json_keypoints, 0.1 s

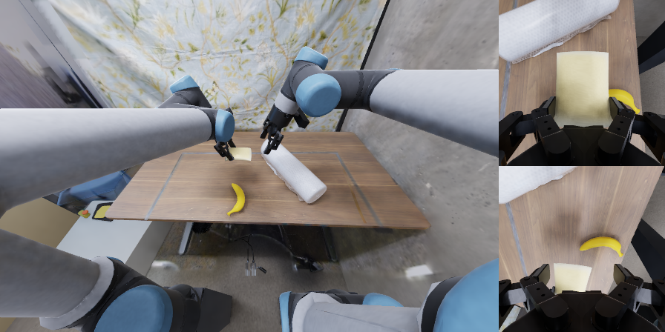R 484 -25 290, 3 36 -93, -99 -11 -7, 85. L 501 110 236, 0 -42 -91, -100 0 0, 69. Camera 37 15 630, 69 3 -72, 3 -100 -2
{"right": {"points": [481.0, -68.1, 401.5, 536.0, -18.9, 293.4, 432.1, -30.9, 285.9]}, "left": {"points": [501.1, 160.0, 344.6, 456.1, 109.9, 235.7, 545.3, 109.8, 235.5]}}

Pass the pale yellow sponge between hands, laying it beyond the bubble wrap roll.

{"right": {"points": [499.1, -20.4, 391.0, 551.8, 30.6, 282.5, 446.9, 29.9, 281.9]}, "left": {"points": [501.1, 160.0, 344.5, 475.8, 109.8, 235.6, 525.8, 109.8, 235.4]}}
